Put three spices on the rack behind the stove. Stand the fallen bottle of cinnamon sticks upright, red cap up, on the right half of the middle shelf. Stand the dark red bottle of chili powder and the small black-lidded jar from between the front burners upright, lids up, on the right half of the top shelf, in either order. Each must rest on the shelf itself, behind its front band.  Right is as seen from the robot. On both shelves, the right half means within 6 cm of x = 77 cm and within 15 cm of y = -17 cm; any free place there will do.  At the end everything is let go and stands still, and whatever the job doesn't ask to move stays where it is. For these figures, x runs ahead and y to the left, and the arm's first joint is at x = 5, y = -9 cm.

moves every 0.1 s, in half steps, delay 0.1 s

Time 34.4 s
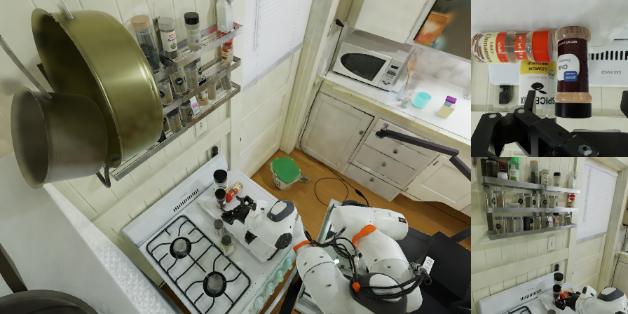C551 R491751391441544568425502434087e589685276

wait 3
R488508515
R475516531498500499500
R464520540
R459522543
R460518539
R465516530498496501500
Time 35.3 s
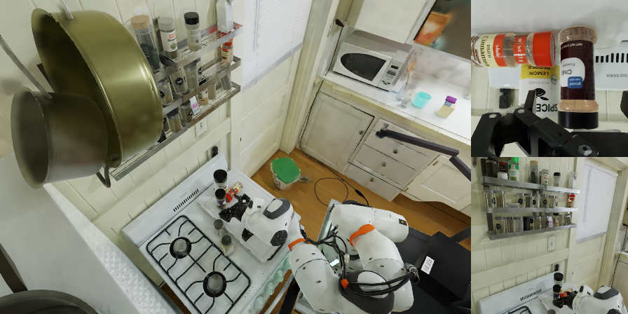C551 R487754395442545568424502435087e583687278

R470512521
R475508516
R476506512
R478504513
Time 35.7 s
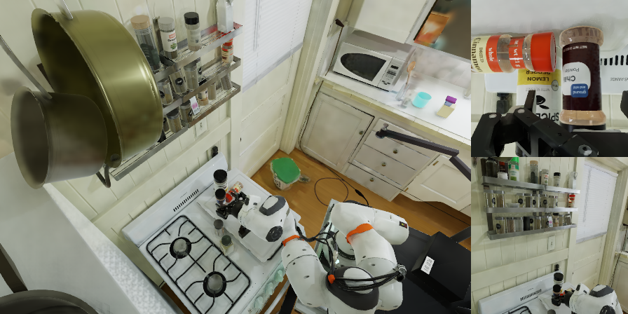C551 R484756399442545568424501435087e577689281

R478504513e471496521
R480504511e474492520
R483502508
R486498505
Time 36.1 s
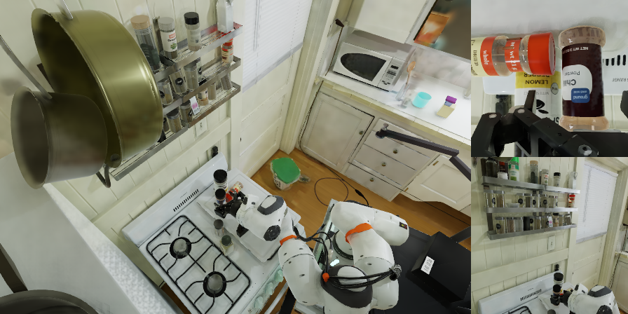C551 R483758401442545568424500435087e574690282

R489494501499494498460
R490492499499494498460
R492494500498494499460
R492494500498494499460
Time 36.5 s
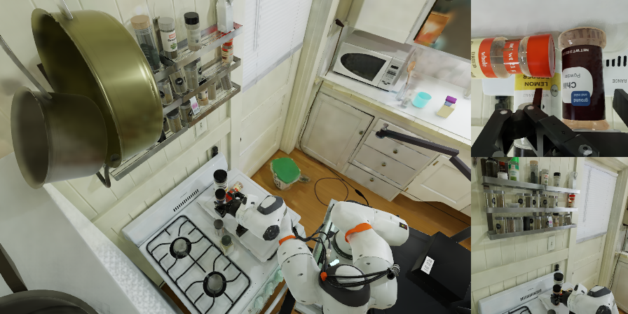C551 R482758401442544568424500435070e573691282

R494494500498496499460
R496496501499498498460
R498498499498498499460
R499498496498500499460
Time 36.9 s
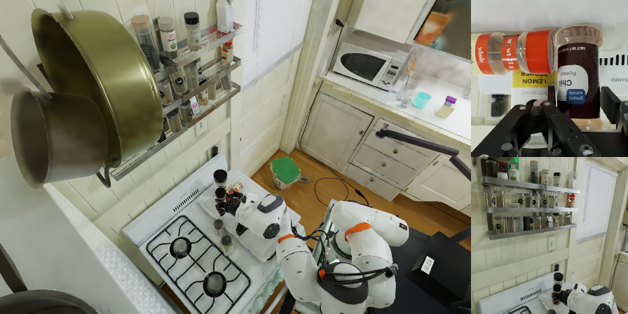C551 R481757401441545567425501433050e572690283

R499498496498500499460
R501500498
hold
hold
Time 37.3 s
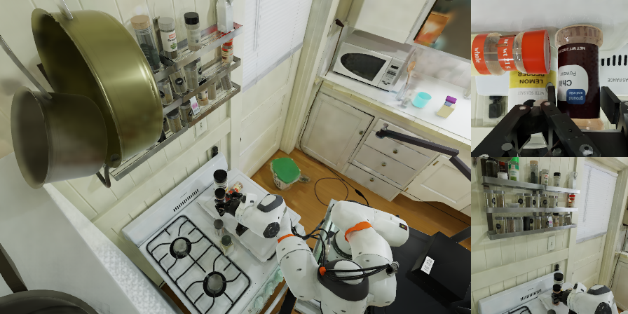C551 R481757401440546566426500433050e572688284

R503500503
R503500503
R503500503
R503500503
R503500503
R503500503
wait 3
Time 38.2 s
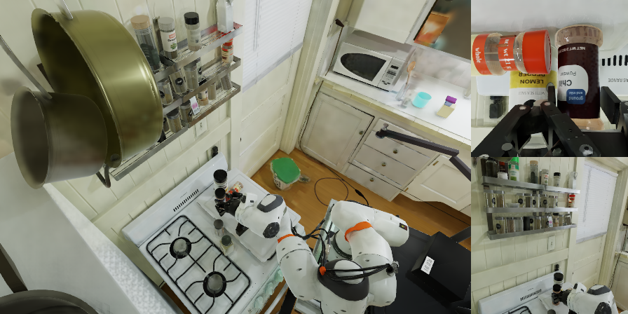C551 R481757401441546566426500433050e572688284

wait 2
R500466500
R500432500
R499388502
R502362499
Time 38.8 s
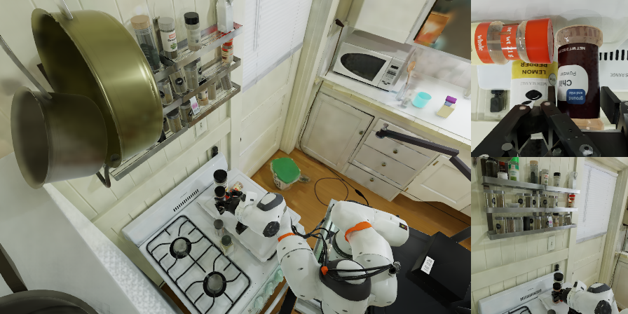C551 R480752402441544567425502433050e574685284

R508352502
R513356506492498500490
R517364515490498499490
R517370521490496497490
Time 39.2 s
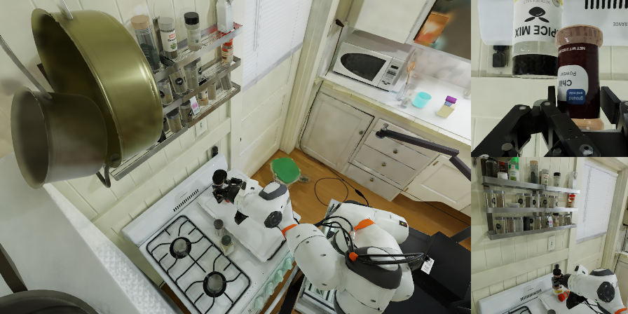C551 R480728404440541569425502434050e583669287

R515374529490496497490
R508376533492494498490
R502374538492492498490
R497374541492492498490
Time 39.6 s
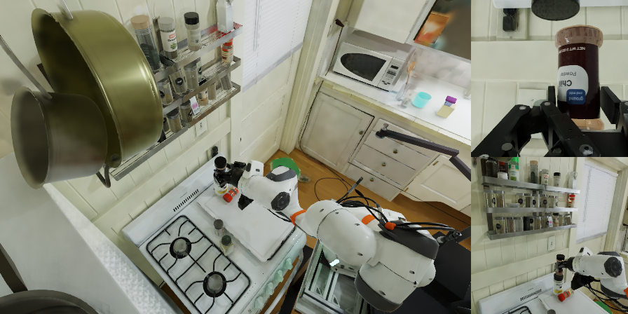C551 R483706409439540569426502433050e596652296

R497372543494492498490
R495374542494492498490
R493376542494490498490
R493376542496490499490
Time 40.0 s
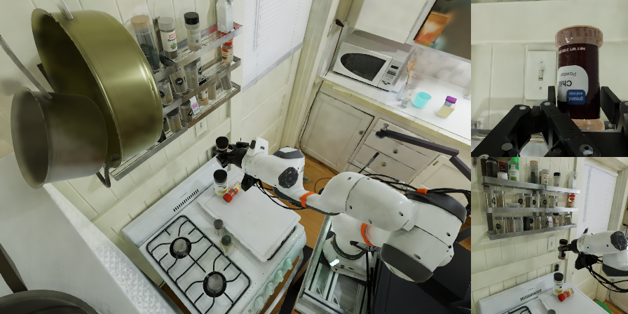C551 R486683416438539568427501432050e610639309

R493374542497490497490
R492374544497492497490
R495370542499492498490
R494368538499492498490
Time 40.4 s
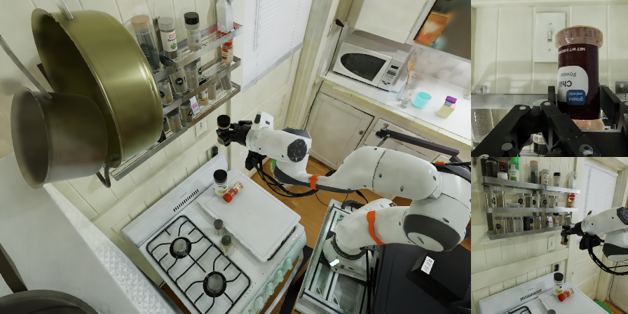C551 R488662424436539566429500430050e623632323

R496368536499492498490
R498366537498494499490
R498366537498492499490
R498364539501492498490
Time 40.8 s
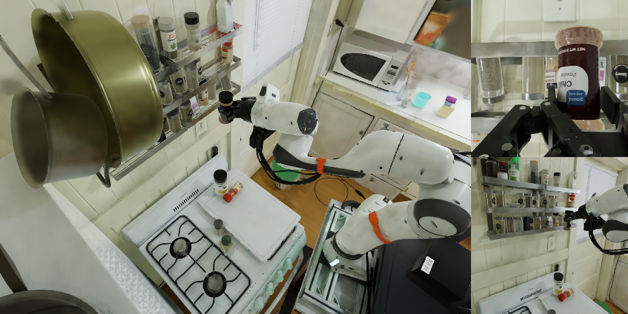C551 R490641430434538565430500429050e630631331

R498364539501492498490
R496364538501492498490
R496362538501492498490
R494362538501492498490
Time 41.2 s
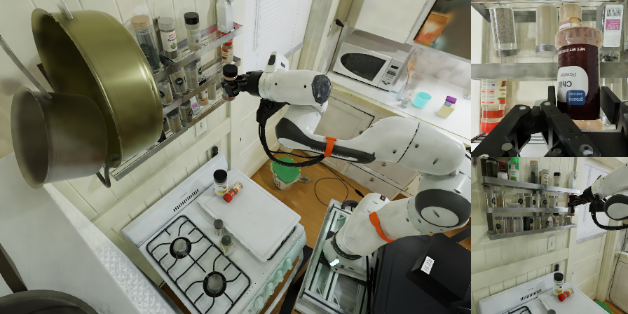C551 R494619436433536565431501428050e631630336

R493360540501490498490
R491360539500490500490
R491358541500490500490
R489358541501490498490
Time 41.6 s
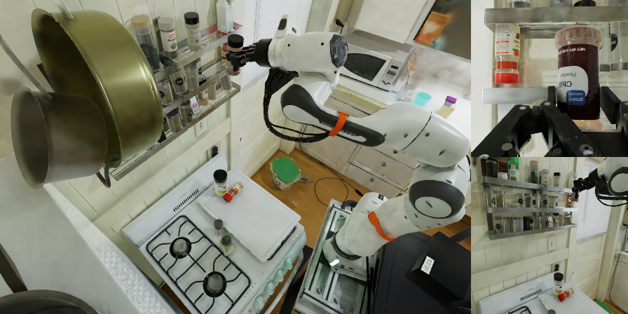C551 R499598442431535564432501427050e629629341

R484374535501492498490
R479390532501492498490
R470430521501492498490
R465464513499492498490
